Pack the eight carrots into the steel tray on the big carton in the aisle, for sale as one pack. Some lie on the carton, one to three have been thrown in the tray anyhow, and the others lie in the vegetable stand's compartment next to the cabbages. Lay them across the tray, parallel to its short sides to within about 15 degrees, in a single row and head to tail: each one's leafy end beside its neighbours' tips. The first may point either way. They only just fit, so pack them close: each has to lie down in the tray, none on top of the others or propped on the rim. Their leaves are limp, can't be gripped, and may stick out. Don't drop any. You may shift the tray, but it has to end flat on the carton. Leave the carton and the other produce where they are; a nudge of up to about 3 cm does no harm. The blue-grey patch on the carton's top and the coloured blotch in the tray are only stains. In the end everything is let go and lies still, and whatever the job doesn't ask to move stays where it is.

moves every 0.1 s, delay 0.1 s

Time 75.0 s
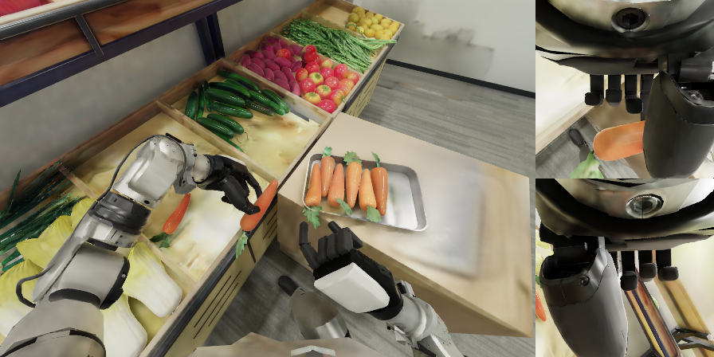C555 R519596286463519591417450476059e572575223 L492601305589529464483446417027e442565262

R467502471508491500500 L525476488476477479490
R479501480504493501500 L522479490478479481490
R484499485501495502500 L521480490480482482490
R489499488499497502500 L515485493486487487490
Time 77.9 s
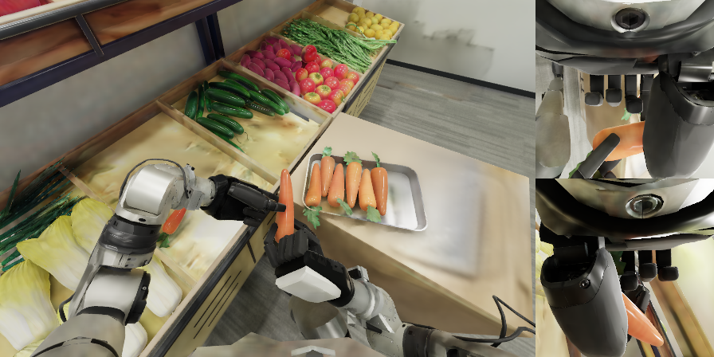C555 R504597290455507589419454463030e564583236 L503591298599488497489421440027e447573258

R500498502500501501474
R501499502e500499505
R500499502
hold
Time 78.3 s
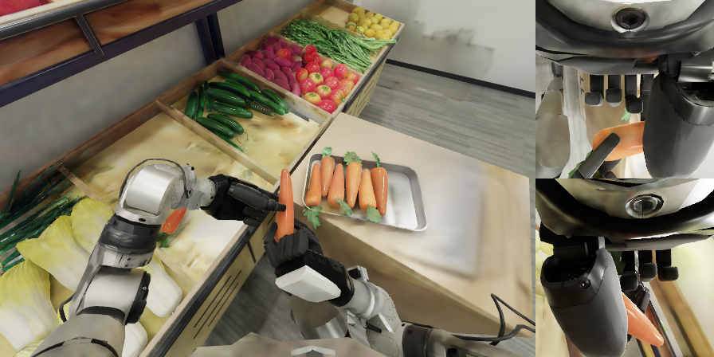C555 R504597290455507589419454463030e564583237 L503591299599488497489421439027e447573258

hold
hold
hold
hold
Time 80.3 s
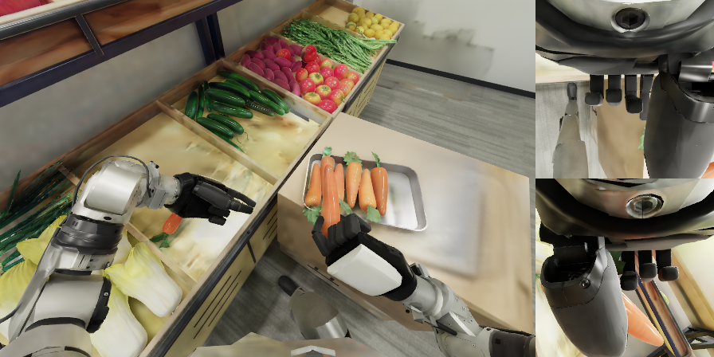C555 R530597293464533587412458480030e581564235 L483595301600506502506423436052e438566255

R573504528472511494490 L451523511506491533509
R576507529472511493490 L449524512507490534511
R579509529473512492490 L447525512507490534510
R576510527475512492490 L447525513508490535512
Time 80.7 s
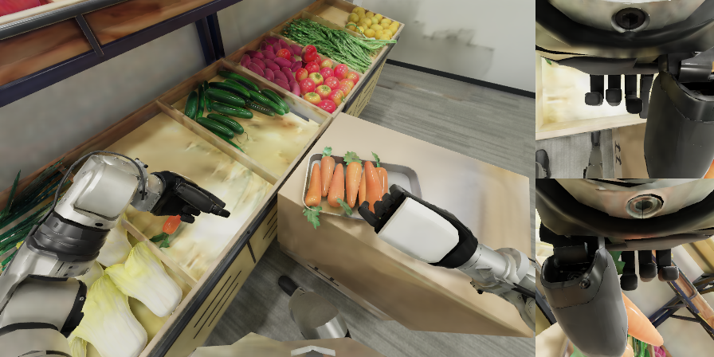C555 R555599301478564574406465503030e586547237 L468603304590543512539437433062e434562253

R571510523477511492490 L444526513508490535509
R557506517483509493490 L443527513508489536508
R547505511488508494490 L443527514508490536507
R529499507495506496490 L444529512508490536505
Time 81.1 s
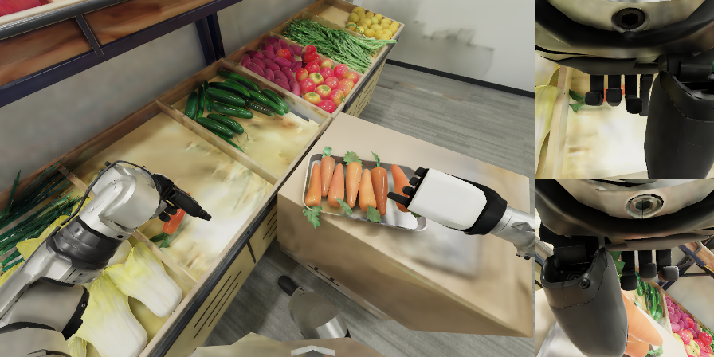C555 R574604308489583555405475519030e585545242 L451612308565572525565464434070e435564254

R520495506499505497490 L440529513508489537500
R513492505502503498490 L442526512508490535500
R512490506503503499490 L447524509506491532500
R511490507503503499490 L454515507505494526500
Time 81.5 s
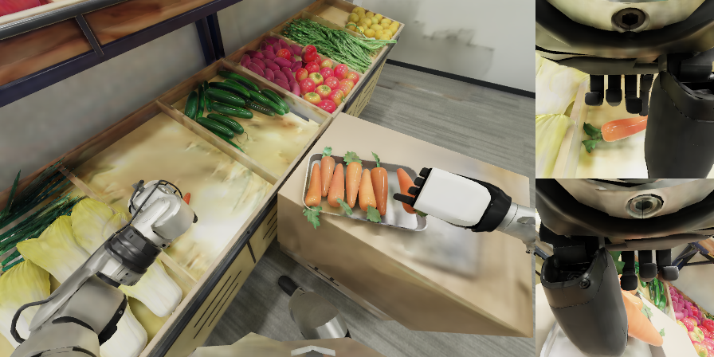C555 R578606307492586551405478522030e585546244 L436623312532587537580496440071e442571254

R510489507504503499490 L463508505504495520500
R508491506503503499490 L476501502502498513500
R505493505503502500490 L483498500501498509500
R504496502 L489496500501500506500
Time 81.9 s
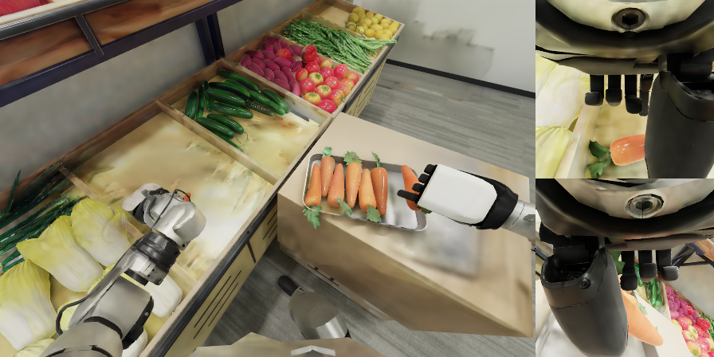C555 R580604309493585553405479523030e585546244 L429628314515590541581512443071e447575254

R503498501 L490496501501500505500
L491495501501500504500
L491495501501500504500
L494496500501500504500
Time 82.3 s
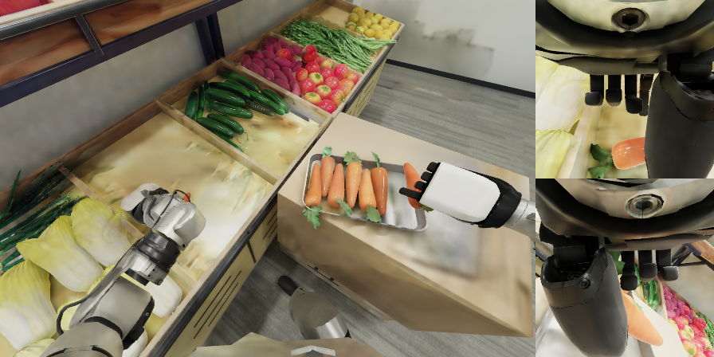C555 R580603309494584554405478523030e585546244 L428627314513590541581514443071e447576254

L495498500
L497499499
hold
hold
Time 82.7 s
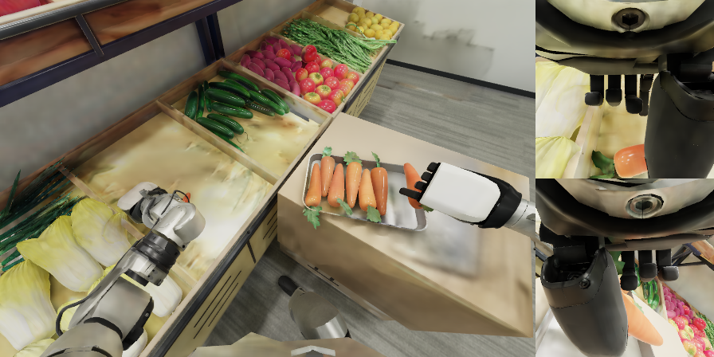C555 R580603309494584554405478523030e585546244 L426627314511590542581516444071e447576254

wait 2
L496508503
L491515505
R496508503 L490522504499500499500
R493515505501498500490 L492524504
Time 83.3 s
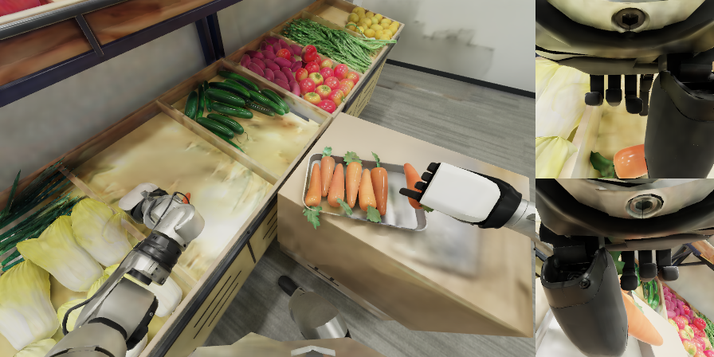C555 R580603309494584554405478523030e585546244 L424630315510590541580518443071e449577254

R492522506 L497523504
R494525504501498498490 L500521503
R497523501 L501517503
R500520499 L502514503
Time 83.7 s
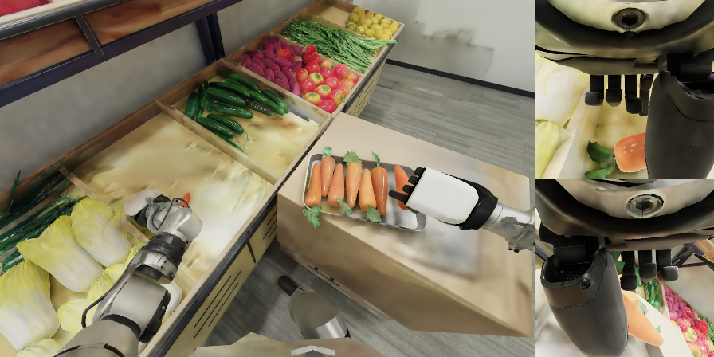C555 R578610312492583556405477522030e583552246 L422638315510591541580517443071e452578255

R501515498 L503510503
R501511498 L503508502
R496508498 L503506503501501498467
R493508499 L504506503501501498467
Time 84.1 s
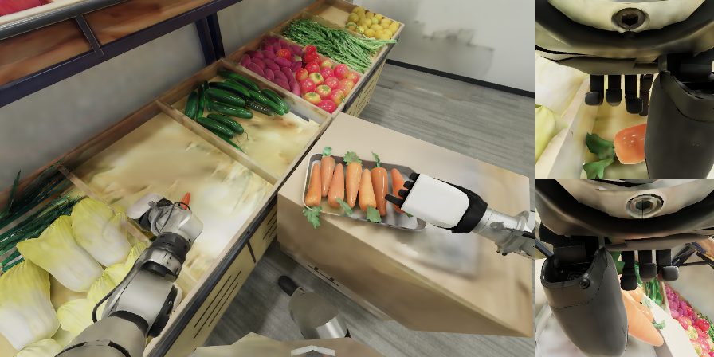C555 R578614312493582556405477522030e582555248 L422641315510591541580517443066e454578256

R490506499 L505505504501501498485
R489504500 L505504503
R490503500 L504502503500500499460
R494502500 L505501503500500499460
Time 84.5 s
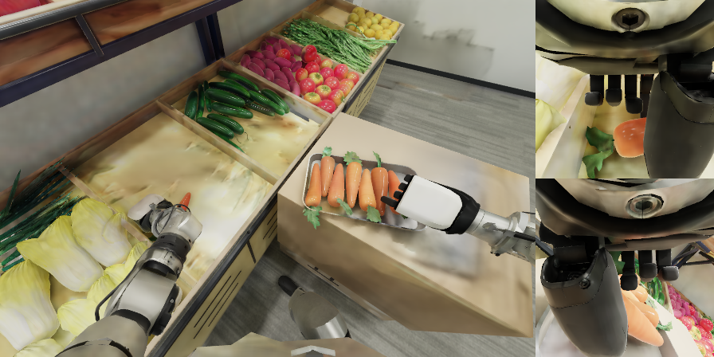C555 R576615312494583555405478521030e582556247 L422643315510591541580517442038e454578257

R498502500 L505500503501500498472
R498501500 L505500503501500498472
R497501500 L505500503501500498472
R498501500499499500514 L503487501
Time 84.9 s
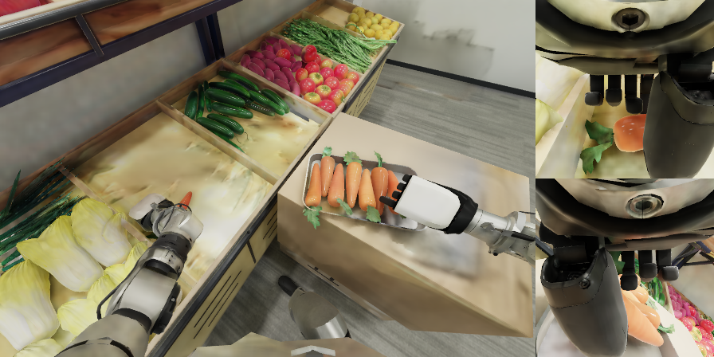C555 R575615312494583556405478521030e582555247 L422643316511590541580516442033e454578257

R500500499499499500514 L502472501
R502497498500499500526 L510457499499506499490
R505495497500499500518 L514446498498511499490
R504489498500499500510 L533457492495521494490
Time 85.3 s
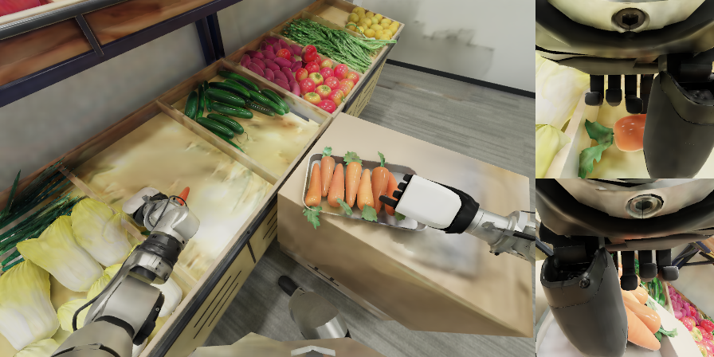C555 R576615312493583555405478521042e582555247 L423632316513591540579515440033e448576254

R503485499 L548470489493529491490
R496478498500498499500 L554479485491533489490
R490473498501496498500 L550477486492533490490
R470472491502487492500 L553481486491533488490
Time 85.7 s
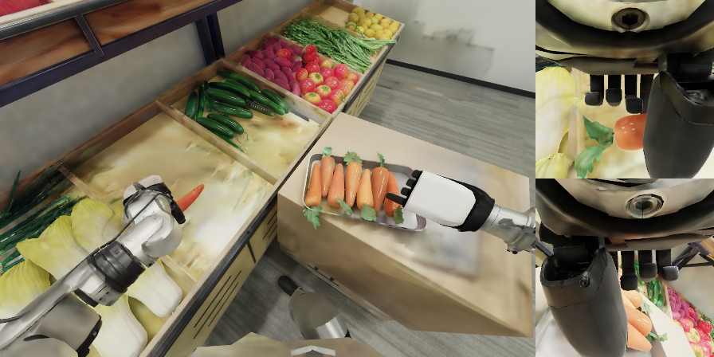C555 R577609311494583555404480520046e584550245 L436621312531592524556503417033e436567249

R453474485504478486500 L552481486491533488490
R438479478505470481506 L551480487491533488490
R432484476505467479506 L550477489493533488490
R434486475506467478509 L549477490493533488490
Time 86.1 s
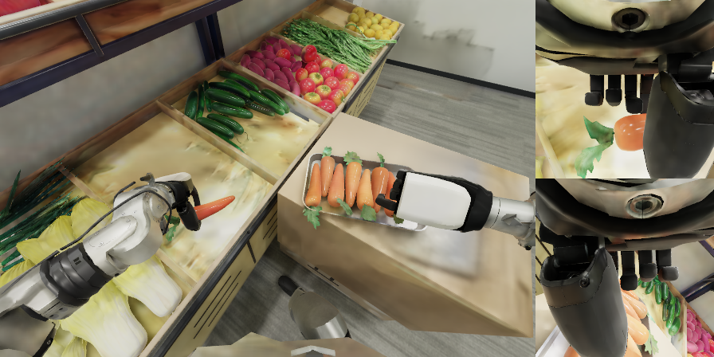C555 R564600305496582557400498496048e585538240 L454616306547588496518486403033e431560248

R435488473506467477508 L549477492494533488490
R437491472505467477509 L548478492493533488490
R439492472505468476508 L546479491493532488490
R442494472506468475509 L546481489492532488490
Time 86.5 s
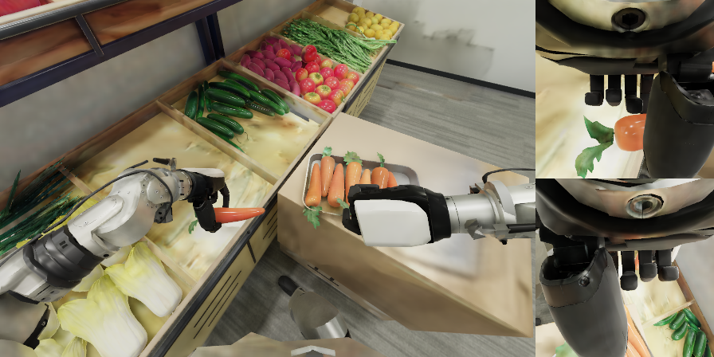C555 R542594298494579561412525460055e584533239 L471609302550580467476477406033e431557251

R444495471506469475507 L547483487491532488490
R448498471506470474505 L543485488492530489490
R449499470504471475500e463520577 L540486489492527489490
R458502471503474475500e449508573 L527489493494519492490
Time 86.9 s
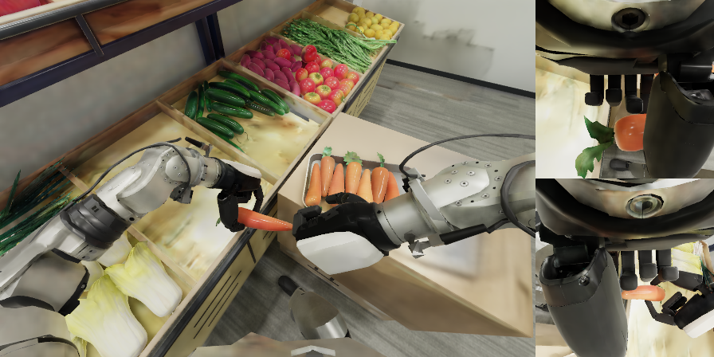C555 R519590290490575565443550434059e580537254 L487605297540570441439472426033e436558260

R467504475503477477500 L520490495495513493490
R480503486503485482500 L512491498498506494490
R486505491502491488500 L508491500499502495490
R494504496500496493500 L506490502500500496490
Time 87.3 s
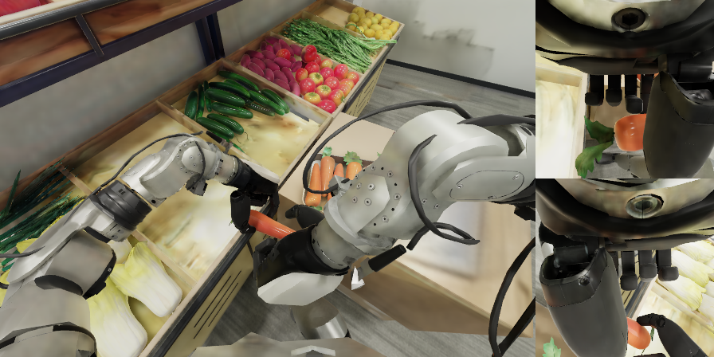C555 R505589282489574566477562425059e563536274 L492605295532565432427471438033e441559265

R498503499500499497500 L506491502500499496490
L506490503500499495490
L506490503501499495490
R498500502 L505491503501499496490
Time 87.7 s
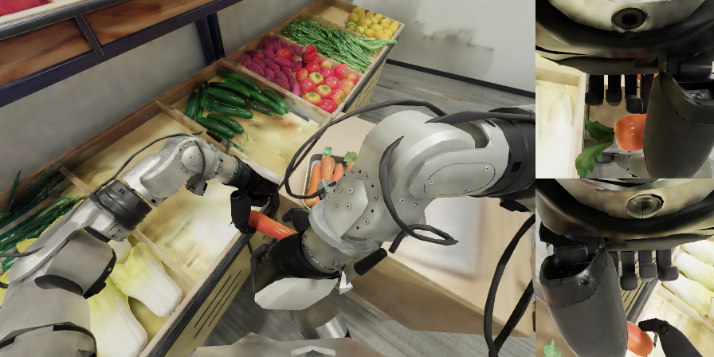C555 R505590281491575565481563425059e559535276 L493604295533565431427471438033e441558265

R498499501 L504494502
R499499502 L501498501
R499499502
hold
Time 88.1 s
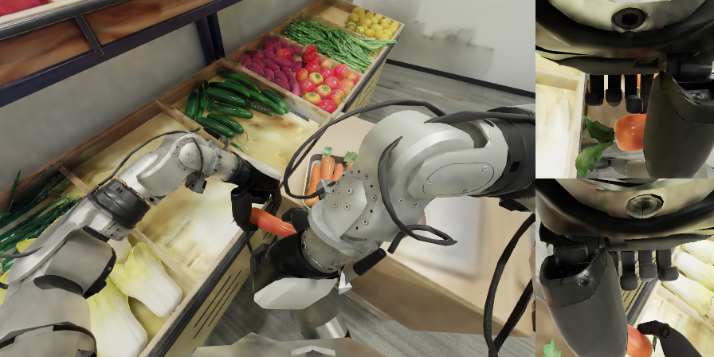C555 R504590281491575565481563425059e559535276 L494603295535564432427474437033e441558265

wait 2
R498504507501499501500
R496509513501498502500
R495513518
R495514521
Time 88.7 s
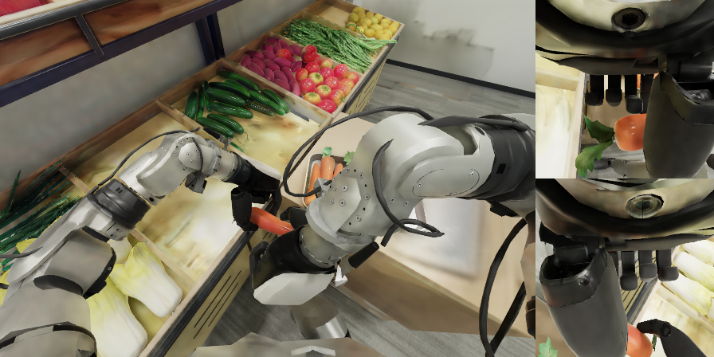C555 R504593283489575565481562424059e559538277 L494603295535564432427474437033e441558265

R496513519
R498512516e501502499
R499508511e502496499
R500507506
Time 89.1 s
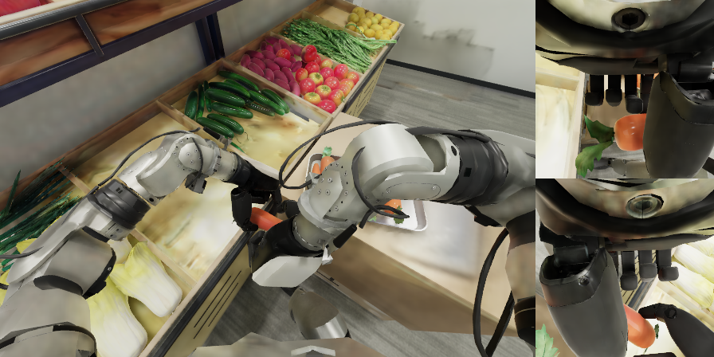C555 R502597289489575566481563425059e558542277 L494603295535564432427474437033e441558265

R499503503500499501460
R500501502501499501460
R500500500500500500461
R500500501501500500478
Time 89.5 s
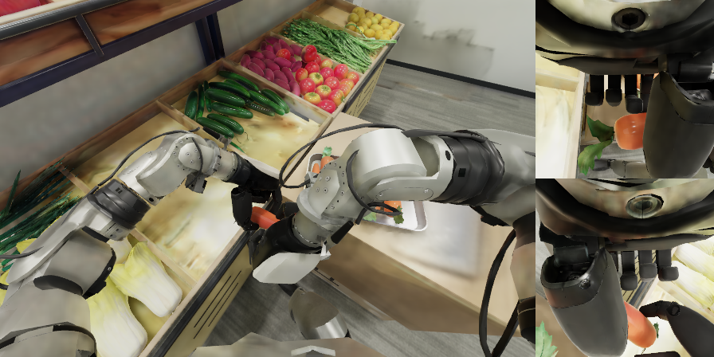C555 R502598290488575565481563425026e558542277 L494602296536564432427475437033e441558265

R500500500500500500478
R500500500500500500478
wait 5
L500500500500501500531
L500500500500501500531
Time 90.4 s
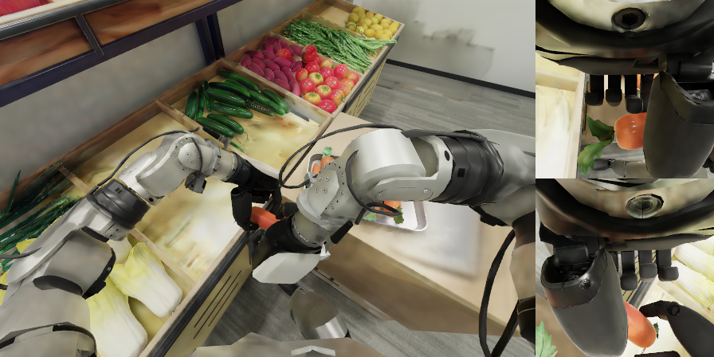C555 R502598290488575565481563425025e558542277 L494602296536564432427474437033e441558265

L500500500500500500524
L502499502501500499507
L503499502
L502499501
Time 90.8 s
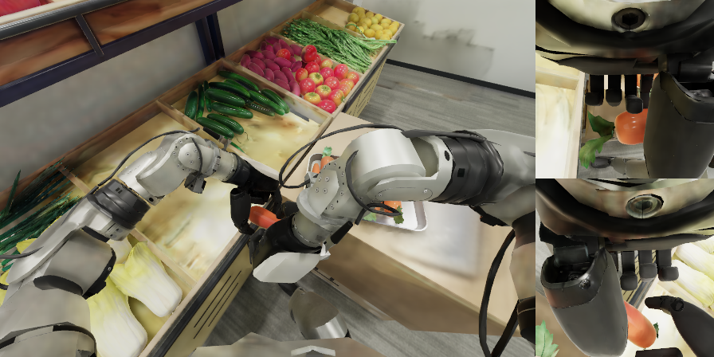C555 R502598290488574566481563425025e558542277 L493603295535564432426473438052e441558265

hold
R506501493500501502490 L496492509
R512503486500503503490 L492485516
R528501491500511509490 L479479521
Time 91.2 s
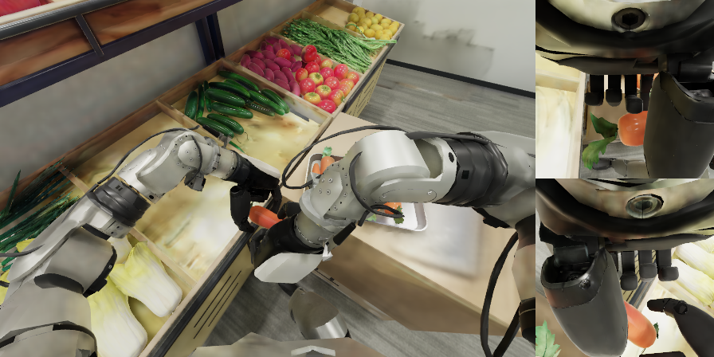C555 R504599290489574566479564426025e561542275 L493601297534565432426474438052e441558266

R542499499499517514490 L469477521
R548495512501522520490 L460483513
R547492521503523521490 L456490505500499498500
R544491523503522522490 L464494500
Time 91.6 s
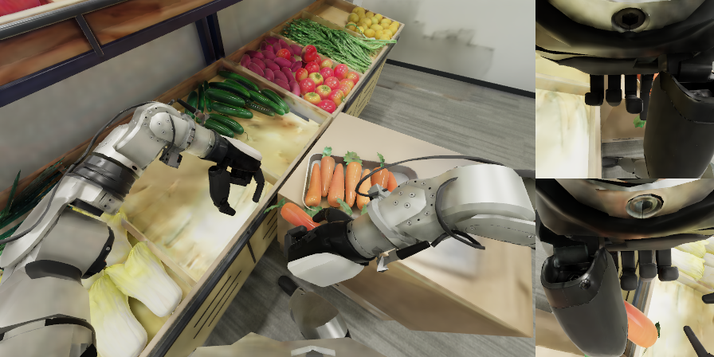C555 R522601290495575566450556433025e579543258 L482596303534565432427473438052e442553268

R544491524503522523490 L474496499
R544492526504523523490 L487498498
R546493527504525524490 L494499499
R549495527502527524490 L499498499
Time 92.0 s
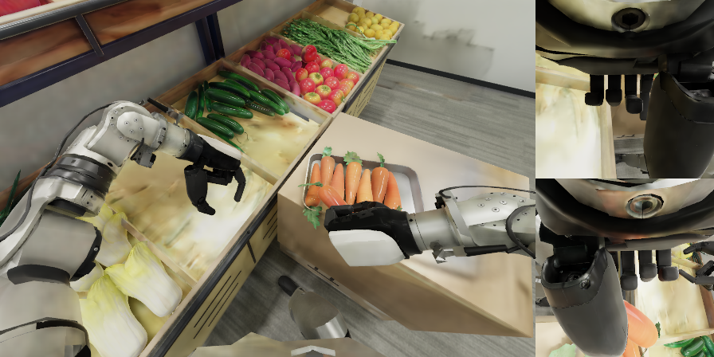C555 R539600297497573568421540454025e585536240 L473595303534565432426474438052e440552267

R553498525501528524490 L499498499
R557499526501529523490 L500498499
R560501526500530522490 L500498499
R561503525500530522490
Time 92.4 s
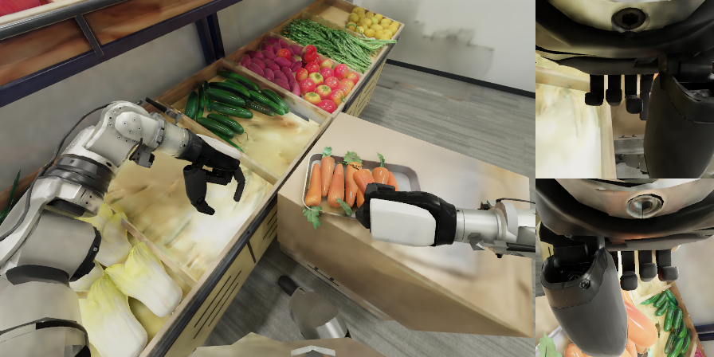C555 R556600305499572570403515483025e585538238 L473595303535565432426474438052e440552267

R562504524500530522490
R559504521500528520490
R556504519499526517490
R544503513499520513490
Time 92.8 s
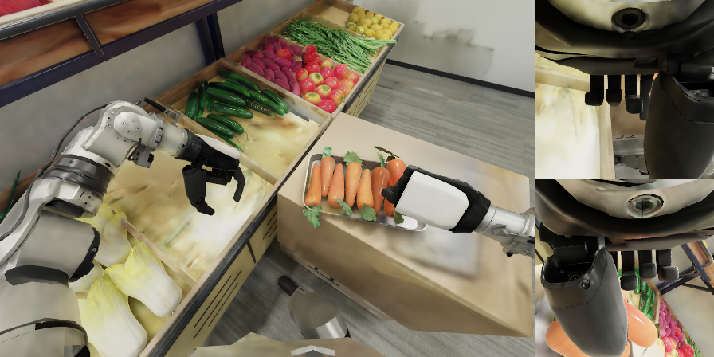C555 R574602313503572569402489515025e585545240 L473595303536564432426475437052e439552267

R534500510500515509490
R520496506501509505490
R511495504501505502490
R506495502
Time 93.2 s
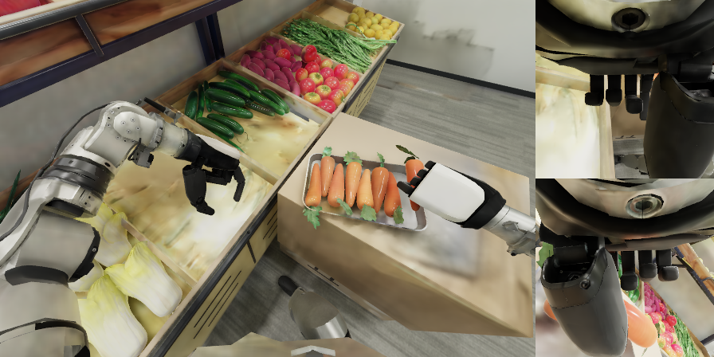C555 R583604315506574568407480530025e585550241 L473595303536564432426475437052e439552267

R505496501
R505496501
R505496501
R504497501
